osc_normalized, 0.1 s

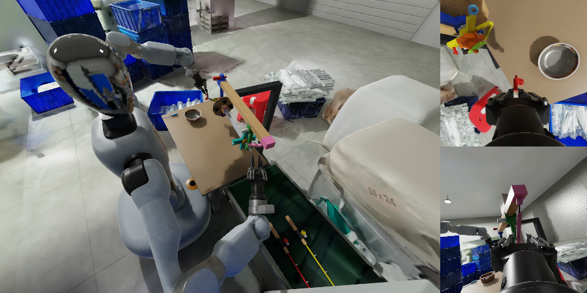R 452 -245 668, 47 80 37, 88 -40 -26, 28. L 538 445 585, 38 -11 -92, -77 52 -38, 12. Camera 75 -585 1304, 32 57 -76, 87 -49 0

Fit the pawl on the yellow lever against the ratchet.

[0.000, 0.000, 0.000, 0.000, 0.000, 0.000, 0.45, 0.017, -0.028, 0.013, -0.041, 0.016, 0.014, 1.00]
